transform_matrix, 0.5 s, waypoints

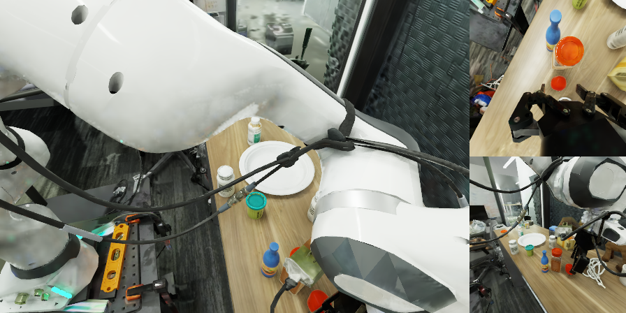R 536 -266 51, -11 21 -97, 90 43 -1, 74. Camera 341 -361 549, 19 69 -69, 97 -26 0
matrix: -0.412 0.904 -0.111 0.536 0.879 0.427 0.214 -0.266 0.241 -0.010 -0.970 0.051; gripper: 0.074

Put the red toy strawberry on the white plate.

matrix: -0.435 0.894 -0.112 0.533 0.868 0.449 0.212 -0.261 0.240 -0.005 -0.971 0.025
